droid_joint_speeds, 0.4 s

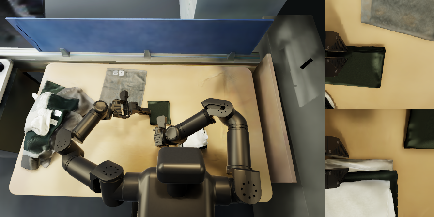R joints -91 -8 120 -118 -168 -18 -86, 247 -38 34, 4 -40 -92, 12 -91 40, 21. L joints -48 60 -61 -89 140 51 28, 441 150 36, 11 -64 -77, 12 -76 64, 9. Camera 25 49 1200, 36 1 -93, 2 -100 0

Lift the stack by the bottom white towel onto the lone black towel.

[0.01, 0.02, 0.00, 0.02, 0.00, 0.01, -0.02, 1.00, 0.01, 0.02, 0.00, -0.01, -0.01, 0.01, -0.02, 1.00]
